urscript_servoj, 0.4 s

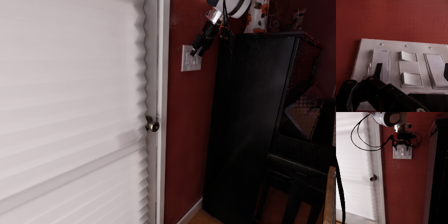R joints 2 14 -24 -99 28 136 -43, 703 -211 397, 48 7 -87, -13 99 1, 88. Camera 160 588 410, 63 -71 -31, -74 -68 3
servoj([0.0320, 0.2505, -0.4173, -1.7303, 0.4952, 2.3804, -0.7517])
rq_move(0)

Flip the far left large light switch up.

servoj([0.1120, 0.2430, -0.4638, -1.7613, 0.3656, 2.4727, -0.4337])
